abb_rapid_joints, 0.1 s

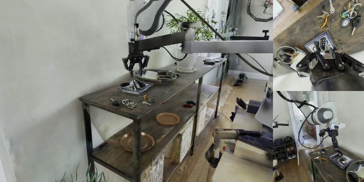R joints 6 21 -5 -120 -11 146 40, 604 3 99, 8 -12 -99, 50 86 -6, 48. Camera 68 758 322, 55 -77 -32, -82 -58 0
MoveAbsJ [6.2,21.1,-4.5,-120.0,-11.2,146.4,40.4], vmax, fine, tool0;
g_MoveTo 48.3;

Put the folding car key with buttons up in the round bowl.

MoveAbsJ [6.5,21.3,-4.8,-119.7,-11.5,146.4,40.7], vmax, fine, tool0;
g_MoveTo 48.0;
